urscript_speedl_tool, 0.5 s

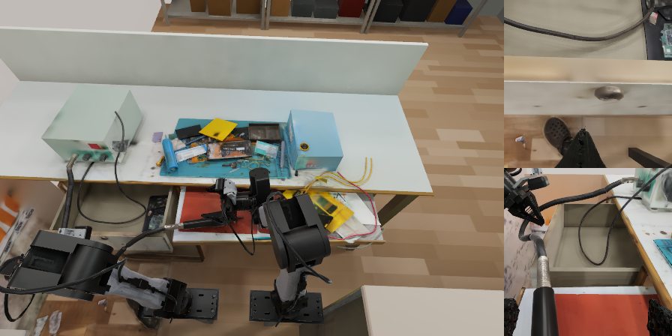R -122 768 360, -98 18 4, 4 2 100, 86. L -472 860 241, 8 78 62, 100 -7 -3, 0. Camera 874, 2 84 54, 100 -2 0

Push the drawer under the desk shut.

speedl(in_tool([0.000, 0.000, 0.000, 0.00, 0.00, 0.00]), a=5) # right
rq_move(19) # right
speedl(in_tool([0.002, 0.001, -0.001, 0.00, -0.01, -0.01]), a=5) # left
rq_move(255) # left
